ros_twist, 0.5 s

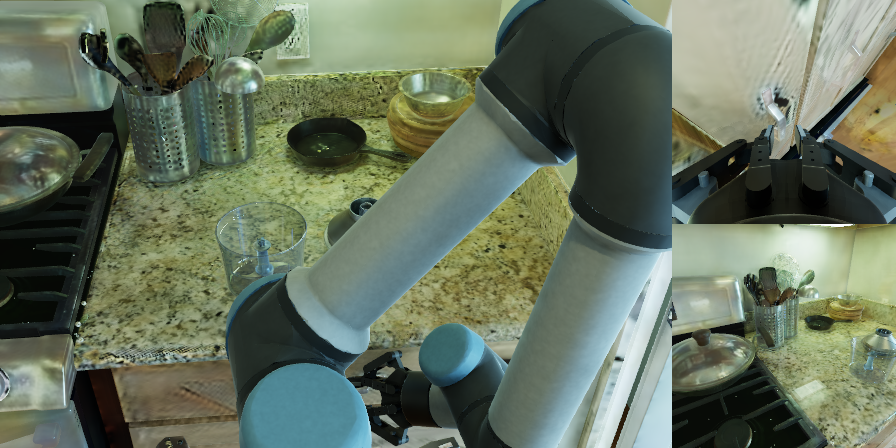R 300 -74 -99, 49 72 -49, -68 -4 -73, 28. Camera -421 -6 763, 80 -4 -60, -5 -100 0

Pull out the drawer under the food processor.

twist: {linear: {x: -0.047, y: 0.000, z: 0.009}, angular: {x: -0.11, y: 0.28, z: -0.07}}
gripper: {position: 0.028}
